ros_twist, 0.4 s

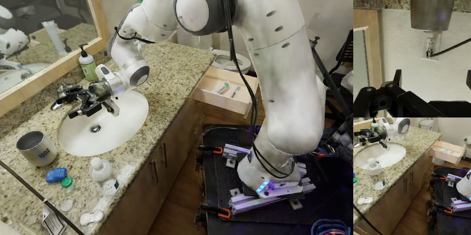R 84 682 156, -76 65 5, -66 -75 -4, 88. Camera -356 276 608, 68 4 -73, 6 -100 0

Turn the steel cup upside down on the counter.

twist: {linear: {x: 0.001, y: 0.000, z: 0.000}, angular: {x: 0.00, y: 0.01, z: 0.01}}
gripper: {position: 0.088}
